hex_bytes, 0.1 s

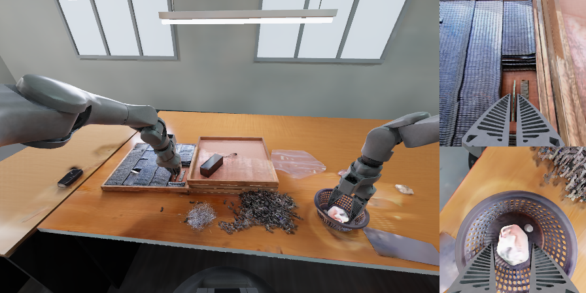R 477 599 449, -5 100 -3, -51 0 86, 74. L -220 597 679, 3 92 38, 100 -1 -7, 10. Base. Camera 630, 0 54 84, 100 0 0

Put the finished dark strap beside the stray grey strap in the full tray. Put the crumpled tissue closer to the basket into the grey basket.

8147E67968137FF7F661981D7E97A08117FE80EEAE800800800
